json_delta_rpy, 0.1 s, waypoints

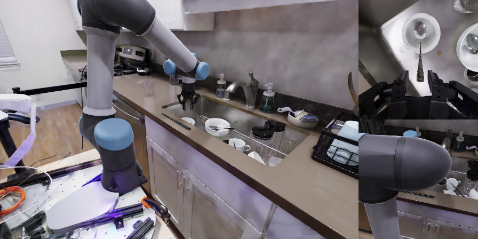R 496 192 26, 0 0 -100, 87 -49 0, 33. Camera -141 -517 426, 56 70 -45, 78 -63 0

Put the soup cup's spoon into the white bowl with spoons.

{"arm": {"position": {"x": -0.1, "y": -14.3, "z": -19.5}, "rotation": {"roll": 0.0, "pitch": 0.3, "yaw": -0.9}, "grip": 0.39}}
